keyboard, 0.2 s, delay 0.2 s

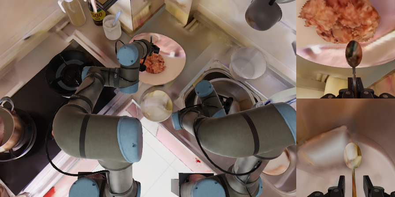R 385 1285 305, 47 87 -18, -40 3 -92, 30. L 20 1084 595, 29 78 55, -92 7 38, 7. Camera 1396, 1 96 29, 100 -1 0

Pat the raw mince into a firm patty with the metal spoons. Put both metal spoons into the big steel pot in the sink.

R> a25 r30 s3 i1 j2 x1 L> a1 f5 s12 x7
